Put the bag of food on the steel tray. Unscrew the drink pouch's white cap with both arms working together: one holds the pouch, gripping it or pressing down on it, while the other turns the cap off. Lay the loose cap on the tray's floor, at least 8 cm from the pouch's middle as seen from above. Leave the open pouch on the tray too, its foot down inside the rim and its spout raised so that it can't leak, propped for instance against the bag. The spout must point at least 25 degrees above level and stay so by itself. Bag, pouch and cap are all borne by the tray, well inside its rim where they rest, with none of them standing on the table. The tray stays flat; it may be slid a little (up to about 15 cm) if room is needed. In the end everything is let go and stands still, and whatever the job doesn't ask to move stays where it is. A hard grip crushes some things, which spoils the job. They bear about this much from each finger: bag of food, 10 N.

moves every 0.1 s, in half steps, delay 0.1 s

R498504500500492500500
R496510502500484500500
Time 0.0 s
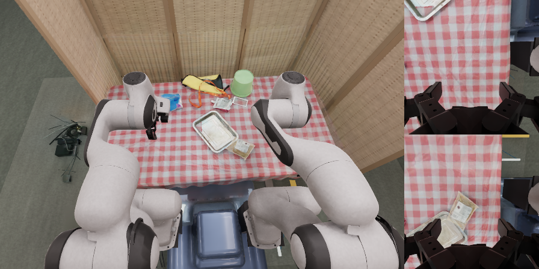C562 R570710368501600499506499400085e575625251 L446709367499600500501500400085e449625247

R492524503500460500500
R488538505500440500500
R483558509500418500500
R483572509498404500500
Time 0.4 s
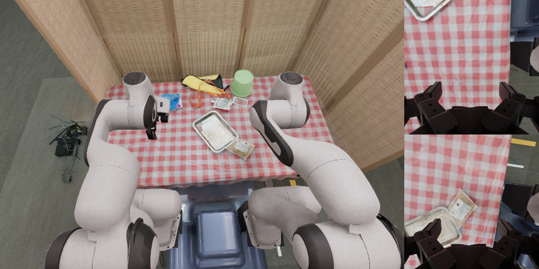C562 R568713369501600500530500405085e577625252 L446709367499600500501500400085e449625247

R481580508498396500500
R481580508498392500500
R481580508498392500500
R479578508498390500500
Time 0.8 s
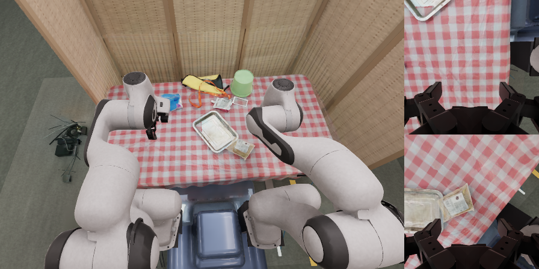C562 R565722370501600500574499433085e582623258 L446709367499600500501500400085e449625247

R479578508500390500500
R479578508500390500500
R481578508500390500500
R481576508498390500500
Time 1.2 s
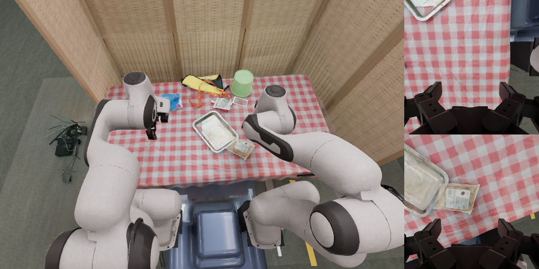C562 R562732372501600501598499483085e586621266 L446709367499600500501500400085e449625247

R481576508498390500500
R481576508498388500500
R483574509500388498500
R483572507500390498500
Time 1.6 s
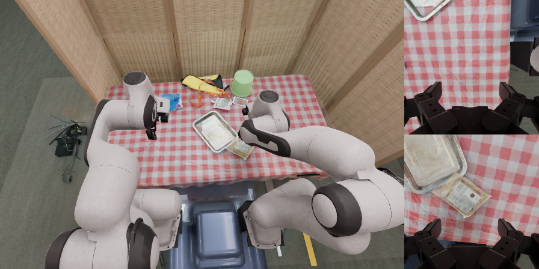C562 R559742373500600501593500538085e587619275 L446709367499600500501500400085e449625247

R483580507500396498500
R483588507498400500500
R485604507498418498500
R487618507498434498500
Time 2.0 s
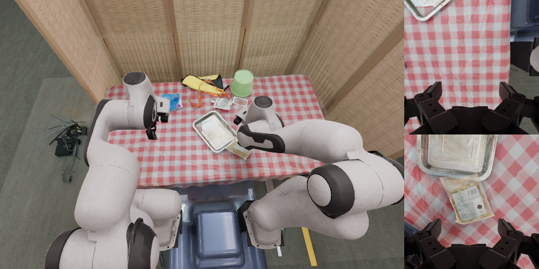C562 R556752375499600501563500578085e584618286 L446709367499600500501500400085e449625247

R492606503498454498500
R496588502498468496500
R502556502498482496500
R504532502498490498500
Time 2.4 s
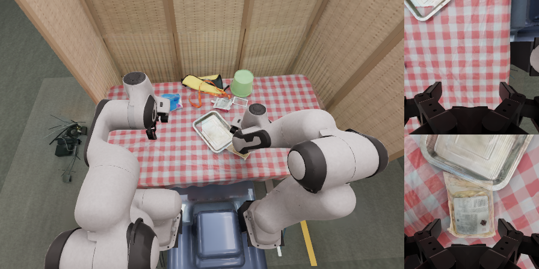C562 R554765375500600501546499589085e577618298 L446709367499600500501500400085e449625247

R504514504
R503506506
R501504506
R502504504
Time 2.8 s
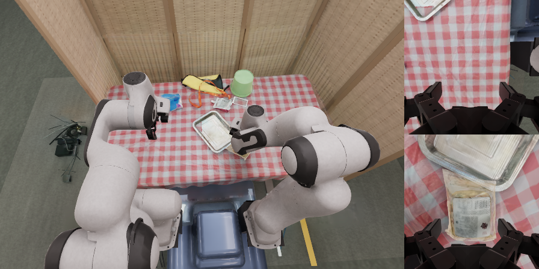C562 R554766375500600500545500589085e575618301 L446709367499600500501500400085e449625247

R502504504
R502506502
R500504502
hold
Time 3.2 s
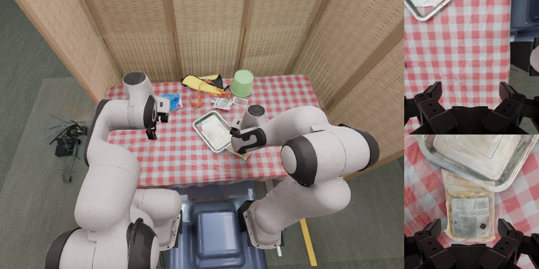C562 R554766375500600500545500590085e575618302 L446709367499600500501500400085e449625247

hold
hold
hold
hold
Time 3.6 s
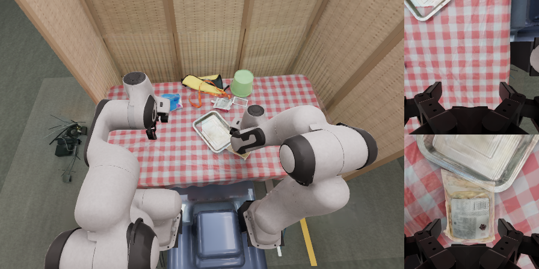C562 R554766376500600500544500590085e574618303 L446709367499600500501500400085e449625247

hold
R502512500
R504524500502498500500
R506536501
R508546497
R507550493
